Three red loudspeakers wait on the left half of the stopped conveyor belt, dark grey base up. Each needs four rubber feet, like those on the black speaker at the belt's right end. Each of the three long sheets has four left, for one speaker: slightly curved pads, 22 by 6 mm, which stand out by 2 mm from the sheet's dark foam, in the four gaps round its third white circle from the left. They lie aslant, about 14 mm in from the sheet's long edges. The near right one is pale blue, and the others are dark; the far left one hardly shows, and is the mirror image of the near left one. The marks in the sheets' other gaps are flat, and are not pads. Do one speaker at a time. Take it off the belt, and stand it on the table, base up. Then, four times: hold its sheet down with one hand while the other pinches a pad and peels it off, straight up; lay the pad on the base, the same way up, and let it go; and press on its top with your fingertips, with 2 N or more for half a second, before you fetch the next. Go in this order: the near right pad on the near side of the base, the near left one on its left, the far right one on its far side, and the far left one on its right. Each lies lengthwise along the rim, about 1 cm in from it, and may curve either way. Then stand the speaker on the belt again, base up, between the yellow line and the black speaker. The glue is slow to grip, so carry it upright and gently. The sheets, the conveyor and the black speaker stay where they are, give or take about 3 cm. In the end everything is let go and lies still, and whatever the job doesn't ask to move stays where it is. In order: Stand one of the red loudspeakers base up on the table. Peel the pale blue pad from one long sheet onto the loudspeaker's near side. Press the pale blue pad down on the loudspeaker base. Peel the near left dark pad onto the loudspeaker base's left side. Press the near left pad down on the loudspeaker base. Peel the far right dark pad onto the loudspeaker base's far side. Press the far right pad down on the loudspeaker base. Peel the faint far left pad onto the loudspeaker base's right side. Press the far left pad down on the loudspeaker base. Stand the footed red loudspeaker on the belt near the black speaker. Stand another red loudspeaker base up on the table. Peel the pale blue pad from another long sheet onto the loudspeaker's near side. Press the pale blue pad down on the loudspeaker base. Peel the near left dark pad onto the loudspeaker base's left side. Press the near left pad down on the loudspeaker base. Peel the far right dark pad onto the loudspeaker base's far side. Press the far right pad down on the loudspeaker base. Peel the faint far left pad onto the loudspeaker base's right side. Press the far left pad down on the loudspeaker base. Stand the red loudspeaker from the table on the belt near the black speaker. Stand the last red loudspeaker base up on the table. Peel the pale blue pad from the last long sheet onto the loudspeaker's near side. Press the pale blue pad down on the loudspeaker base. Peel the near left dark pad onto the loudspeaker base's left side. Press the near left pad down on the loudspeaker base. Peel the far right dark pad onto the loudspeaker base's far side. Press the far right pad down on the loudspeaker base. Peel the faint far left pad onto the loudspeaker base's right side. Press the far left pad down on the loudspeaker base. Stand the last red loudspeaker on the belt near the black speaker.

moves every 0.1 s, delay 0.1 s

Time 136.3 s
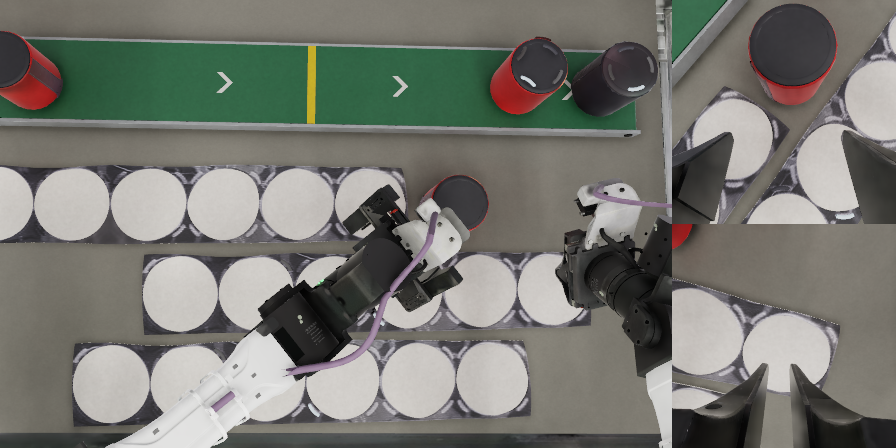C584 R587698258487589544597502526018 L535693267566557550562498422091

R458491485498494499500 L458482492503504497500
R458496482497494499500 L460484491503504497500
R457501480496495499500 L459486490503505497500
R458504479496495499500 L460488490503505497500
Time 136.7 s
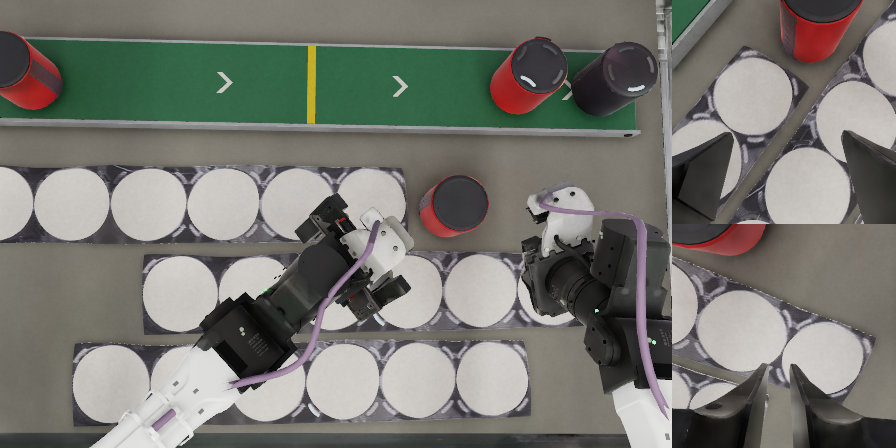C584 R573695256483589543593501536018 L520693264565558549562497421091

R459504480496496498500 L460489490503505498500
R460505480497496498500 L460491490503505498500
R460505481497496498500 L460492490503506498500
R461506482497496498500 L460494490503506498500
